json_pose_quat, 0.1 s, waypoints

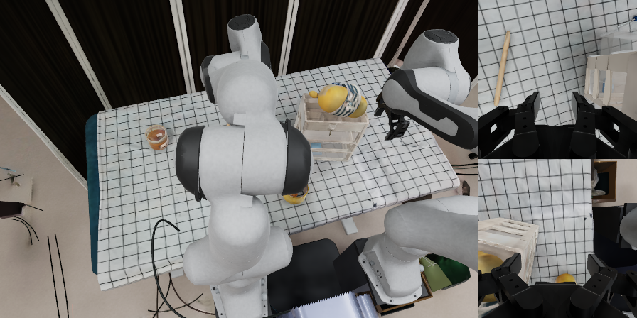R 324 -259 304, -2 1 -100, -100 3 2, 85. L 525 93 270, 6 -20 -98, -16 -97 18, 40. Camera -188 284 1106, 50 -9 -86, -17 -99 0
{"right": {"position": [0.324, -0.259, 0.304], "rotation": [0.003, 0.696, -0.718, -0.010], "gripper": 0.085}, "left": {"position": [0.525, 0.093, 0.270], "rotation": [0.096, 0.992, -0.078, 0.040], "gripper": 0.040}}

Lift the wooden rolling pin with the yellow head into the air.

{"left": {"position": [0.508, 0.125, 0.250], "rotation": [0.083, 0.990, -0.100, 0.050]}}
